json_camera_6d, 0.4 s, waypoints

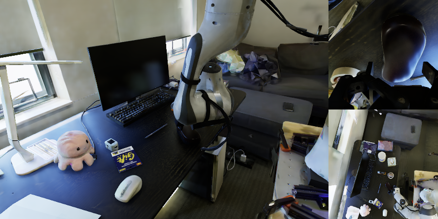R 116 78 855, -7 61 79, -96 18 -22, 86. Camera 521, -6 -89 -45
{"arm": {"position": [0.116, 0.078, 0.855], "rotation": [0.278, 0.773, -0.570, -0.958, 0.180, -0.223], "gripper": 0.086}}

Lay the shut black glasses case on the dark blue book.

{"arm": {"position": [0.105, 0.102, 0.869], "rotation": [0.269, 0.801, -0.535, -0.960, 0.176, -0.219], "gripper": 0.087}}
